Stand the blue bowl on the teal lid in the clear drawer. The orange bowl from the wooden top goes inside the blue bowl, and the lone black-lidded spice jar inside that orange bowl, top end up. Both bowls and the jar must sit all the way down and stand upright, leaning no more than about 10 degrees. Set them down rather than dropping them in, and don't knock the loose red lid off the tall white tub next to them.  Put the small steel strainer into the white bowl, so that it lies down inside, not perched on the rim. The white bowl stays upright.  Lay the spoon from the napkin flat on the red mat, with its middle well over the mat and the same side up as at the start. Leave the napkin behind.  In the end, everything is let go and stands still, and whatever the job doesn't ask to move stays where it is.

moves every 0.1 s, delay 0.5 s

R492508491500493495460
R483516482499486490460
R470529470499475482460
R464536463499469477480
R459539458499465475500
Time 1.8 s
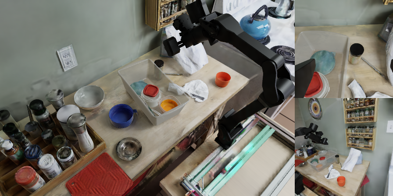C549 R528625435455567559579499561086

R460539458499465475500
R460539457499465475500
R460539457499464475500
R460538457499464475500
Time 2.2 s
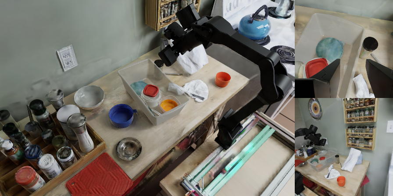C549 R520633427454576547561489578029

R460538457499464475500
R462537459500465476500
R463536460500466476500
R470528469499474482500
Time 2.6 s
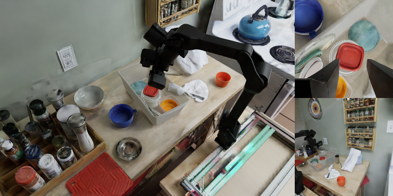C549 R504649409466591524510479597031

R478521477499481487500
R489510489500491494500
R496502497500496498500
hold
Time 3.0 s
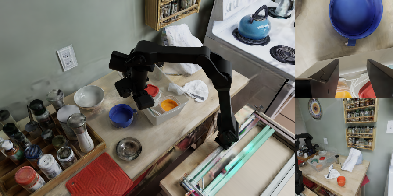C549 R488665392492599510456487589031

hold
hold
hold
hold
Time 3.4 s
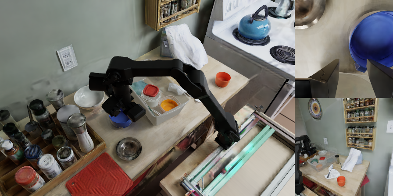C549 R481673384506599508435497576031

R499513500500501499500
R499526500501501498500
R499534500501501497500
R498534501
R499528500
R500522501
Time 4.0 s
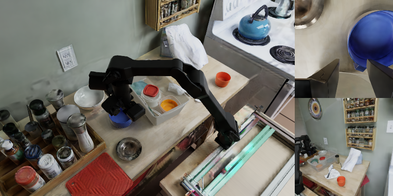C549 R481673385506599509436497576031

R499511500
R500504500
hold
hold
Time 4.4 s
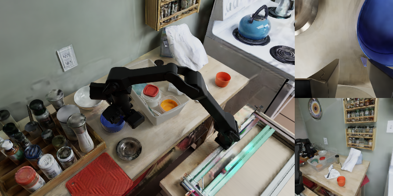C549 R481685385509599509436498577031

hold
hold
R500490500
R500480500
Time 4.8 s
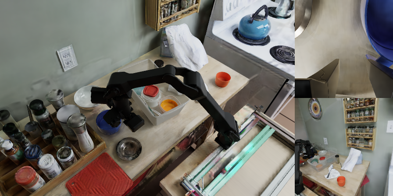C549 R481689385509599509436498577031

R498476499
R498477499500498500500
R489486495499486500500
R481493492499475501500
R479500490499472501500
R480504491499474501500
R488512494499486501500
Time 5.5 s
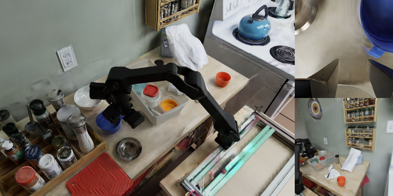C549 R481682385509599509436498577031

R496519497499495500500
R499523499
R499521500
R500513500
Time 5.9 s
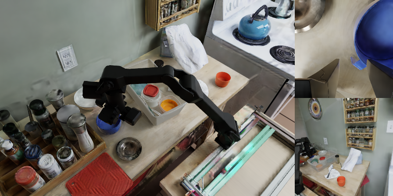C549 R474680382505599510416499554031

R500505500
hold
hold
hold
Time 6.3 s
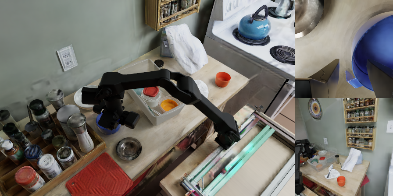C549 R472687381504600509411499546031

R499499500500500501469
R499499500500500501469
R500500500500500500484
hold
hold
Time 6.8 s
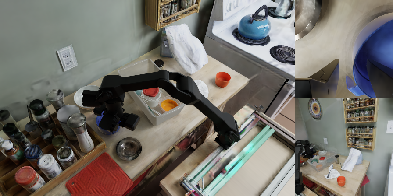C549 R472690381504600509411500546031

hold
R500489500501500501499
R501477499
R502457505501499506499
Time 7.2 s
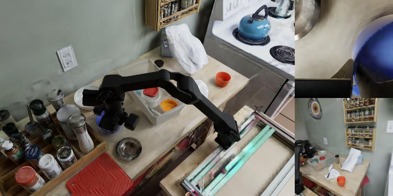C549 R472689381503600509411499546001

R505443509502498511499
R512440523503495511499
R519445535504493508499
R526461550505491503499
R529472556505489501499
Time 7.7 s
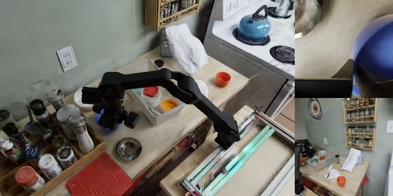C549 R472684381502600509411498546001

R532485560505487497499
R534492562505487495499
R533496561505488495499
R532497559504488495499
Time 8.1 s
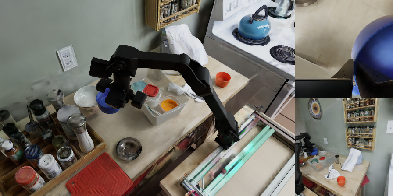C549 R477662392489599512409485539001

R525501546503491496499
R518504533502493497499
R507504515501497499499
R502501505
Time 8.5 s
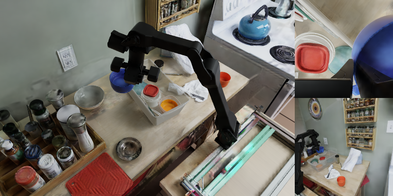C549 R490656416491598515403488522001

hold
hold
hold
hold
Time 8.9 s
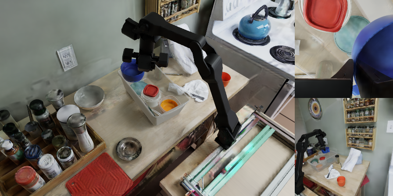C549 R500657433494598516401492510001

R505510510498500497499
R511522520495500494499
R512537522494499493499
R509546519494499494499
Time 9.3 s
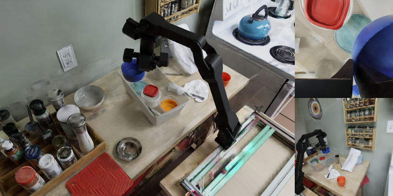C549 R500657433494598516401492510001

R504550509496500497499
R501549504
R499534501
R498520500
R499507500
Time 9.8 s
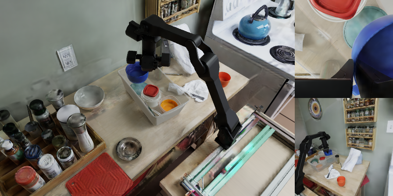C549 R504667440500599510401499510001

R501503499
hold
hold
R500499500500499500514
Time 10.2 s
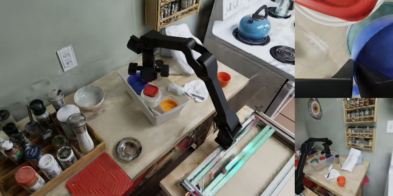C549 R505684441502600508401501510001

R500498500500499500512
R500489500500500500510
R500480499
R505465499502502502500
R512455500504503503500
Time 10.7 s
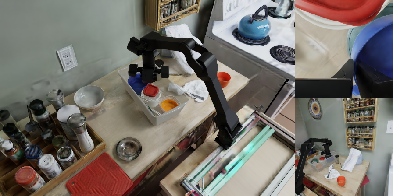C549 R505685441502600508401501510002

R532455501503509504500
R550461502502515504500
R564473503500519503500
R567481502499520502500
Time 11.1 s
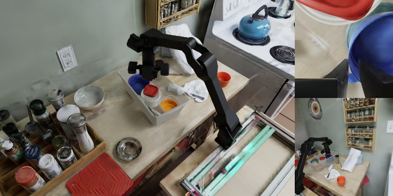C549 R505680441502600508401501510011

R569489502498521502500
R570492503498521502500
R570496502498521501500
R571497502498521501500
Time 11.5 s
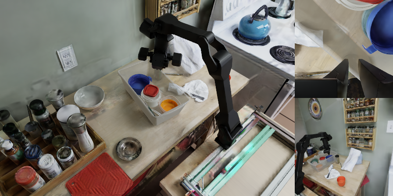C549 R519663442498599512403495525011

R571500501497521501500
R571502502497520501500
R570506502497520500500
R570508503497521501500
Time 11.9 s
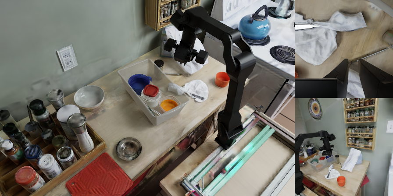C549 R547657443499599511415493552011

R565518502496520501500
R561527502495518501500
R538531502496511501500
R519530502497505501500
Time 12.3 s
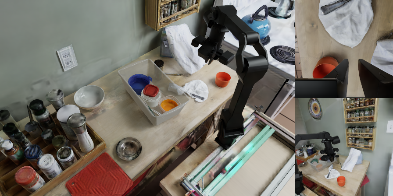C549 R575657443500600507434494575011

R505518501
R502506500
hold
hold
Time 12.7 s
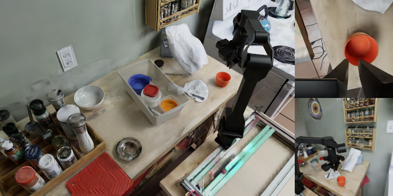C549 R600665444500600502457498590011

hold
hold
R500513502500500499514
R500527504500500500514
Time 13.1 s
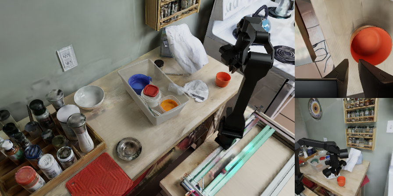C549 R603671444499600500459500591011

R501535503500500500507
R500535503
R501529501
R500524500
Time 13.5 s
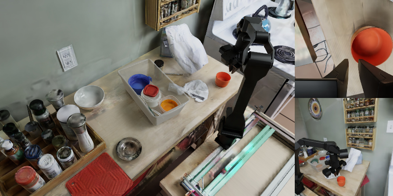C549 R603672444499600500459500591015

R500513500
R500505500
hold
hold
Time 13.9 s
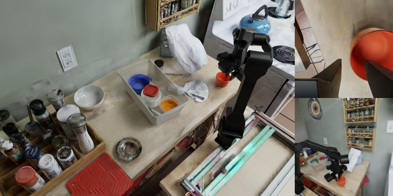C549 R603684445499600501459499591026

hold
R500500500500500500474
R500501499499500500474
R500500500500500500488
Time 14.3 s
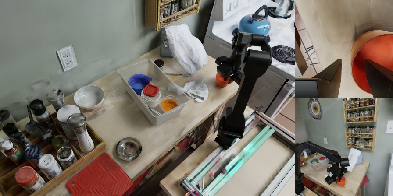C549 R603689445499600500459499591026

hold
hold
hold
R500489499
R500477499
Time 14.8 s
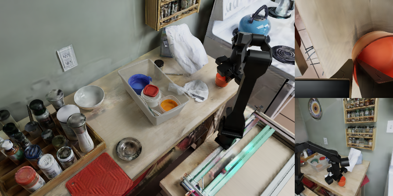C549 R603689445499600500459499591002

R490460500501497500498
R479450498502493500498
R460452496503486500498
R447460496504482501498
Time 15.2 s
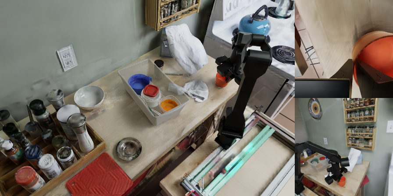C549 R603688445499600500459499591002

R437471497505479502498
R433477498506478502498
R432483497506477501498
R431486498506477501498
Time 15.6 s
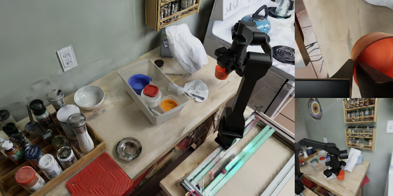C549 R598673445499600501453498588002

R431489498506477502498
R430490499506478502498
R430492499505478501498
R431493499505478501498
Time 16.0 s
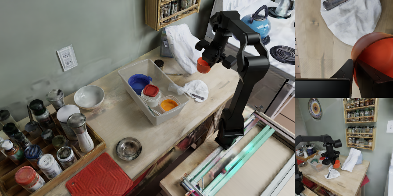C549 R573662444496600507429492570002

R431494500505478501498
R430495500505478501498
R432499500504478500498
R434502499502479499498
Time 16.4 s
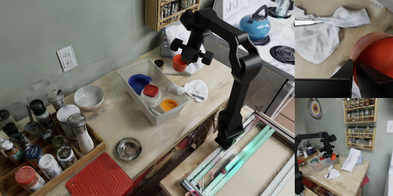C549 R545658444491599513411486543002

R452508499500485497498
R469514499498490496498
R487509500498496498498
R496502501
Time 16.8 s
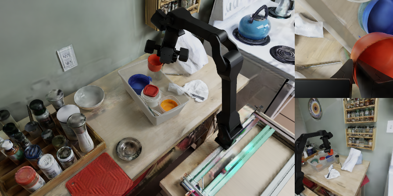C549 R517657444485598515402484513002

R500498501
hold
hold
hold
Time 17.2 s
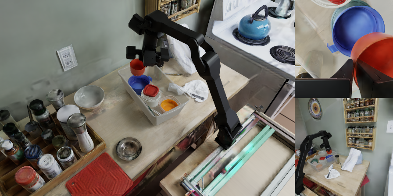C549 R500662443487599511401488494002

hold
hold
hold
hold
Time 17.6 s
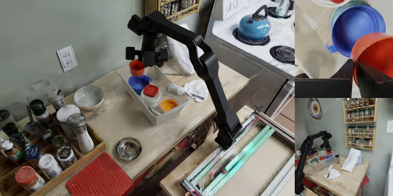C549 R499662444487599510401488494002

R500517497496500495498
R500534493491500489498
R500546495491500490498
R500550498493500493498
R499537500497500497498
R500523500
R500509501
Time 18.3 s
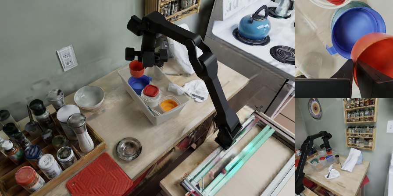C549 R499665443491599507401491494002

R500503501
hold
hold
hold
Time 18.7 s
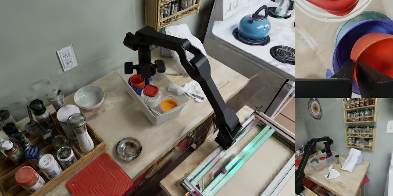C549 R499682441500600499400500494002

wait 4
R500499500500500500514
R500499500500500500507
R500489500500500500506
R501480499500500500495
R504466504501506505505
R508458508501513509500
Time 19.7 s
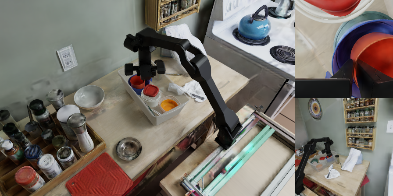C549 R499683441500600499400499494002

R517462519497528513500
R525471527491539515500
R530481532487545516500
R530486534486547516500
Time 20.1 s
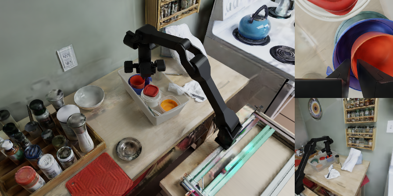C549 R500678442499600499400499495008

R529489532485546515500
R528491532484545515500
R522492525488535512500
R517494518491526509500
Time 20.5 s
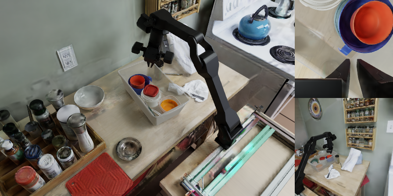C549 R507665450482598498409484537008

R507497508496512504500
R502498502499504501500
hold
hold
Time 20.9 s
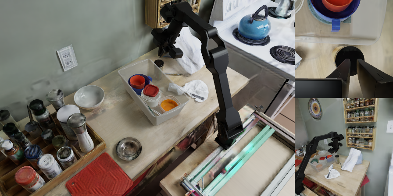C549 R519661463462592499454482587008

hold
hold
hold
hold
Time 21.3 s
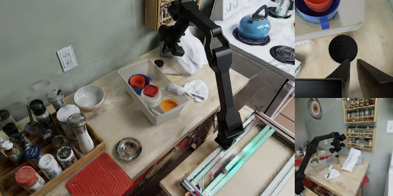C549 R521660466457590501470485594008

R499505499498500499540
R497510499496500498540
R497514499495500497540
R497514499495500497531
R497515499495500497517
R495518499495500497500
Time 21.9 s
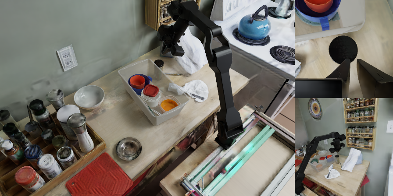C549 R521660466457590501470485594015

R493524498495500497500
R491528498496500498500
R492529498497501498500
R493526498497501498500
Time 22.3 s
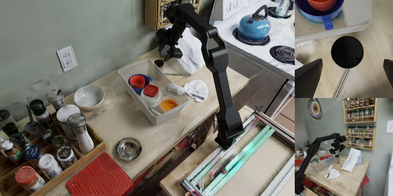C549 R520665466460592495469492595072

R496514499
R499505499
hold
hold
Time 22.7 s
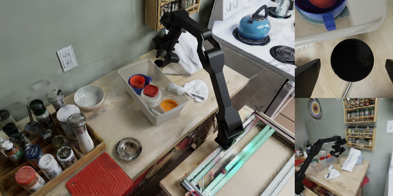C549 R517674464464593490469499595074

hold
hold
R500500500500500500462
R500501501500500500462
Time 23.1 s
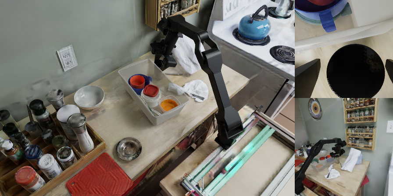C549 R516680464465593488470501595074

R500500500500500500477
R500500500500500500492
R500501500500500500492
R500500500500500500492
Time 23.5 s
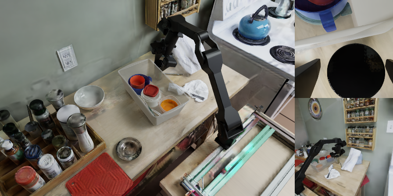C549 R516680464465593488470501595067

R501490500501500501490
R501479502503500501490
R506462508510500504490
R510449512516500508490
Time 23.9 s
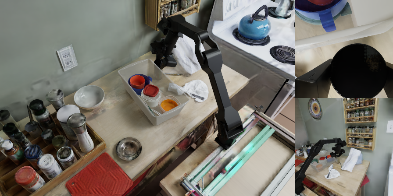C549 R516680464465593488470501595044

R509442512518505509490
R507440510517510509490
R498454500508519507490
R492469493500525505490
R482486482490533504490
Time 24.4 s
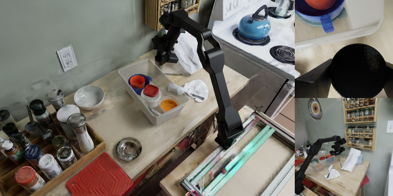C549 R517670466462592495470493595044

R477494476485540504490
R474499473482542503490
R474499474482542503490
R480498480486532502490
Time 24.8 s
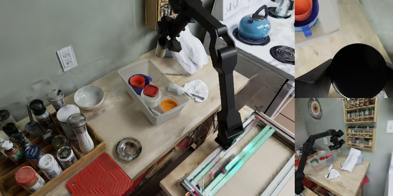C549 R519649469455587520490473596044

R485499485490523501490
R493500493495511501490
R499499498499504500490
hold
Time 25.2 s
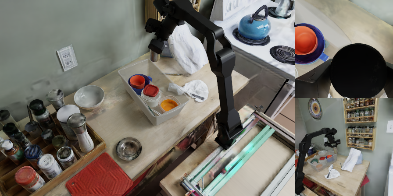C549 R509647460466591525542491590044

hold
hold
hold
R489495490501500502490
